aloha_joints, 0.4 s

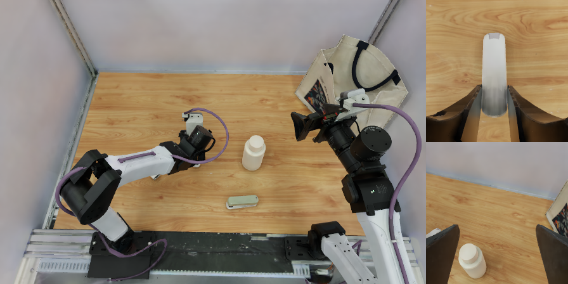R joints 9 38 52 -13 -12 3, 270 -227 376, 93 36 -1, 36 -93 -5, 92. L joints -45 91 51 -10 -30 -32, 313 91 85, 74 -3 -68, -3 -100 1, 29. Camera -174 10 970, 50 2 -86, 2 -100 -1
[-0.786, 1.592, 0.891, -0.179, -0.522, -0.563, 0.31, 0.159, 0.671, 0.915, -0.234, -0.207, 0.051, 1.00]

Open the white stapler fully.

[-0.630, 1.839, 1.379, -0.776, -0.218, -0.551, 0.19, 0.159, 0.671, 0.915, -0.234, -0.207, 0.051, 1.00]
